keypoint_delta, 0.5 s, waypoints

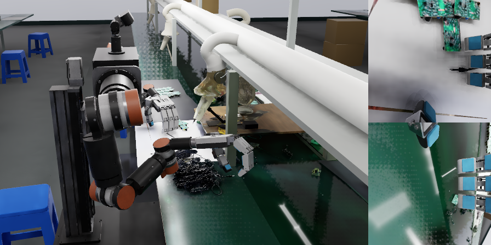R 185 679 1355, 21 94 -27, -58 34 74, 52, tips -100 -59 140, -108 -124 141, -83 -143 139, -56 -159 135. L -149 811 2163, -6 100 7, 84 9 -54, 77, tips -102 55 141, -120 148 144, -93 165 142, -60 171 138. Camera 838, 0 34 94, 100 0 0

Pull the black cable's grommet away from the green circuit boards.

R500500500503498497498501504i501501500m500501500r500501500 L495500503504500498497500503t500500500m500501500r500499500
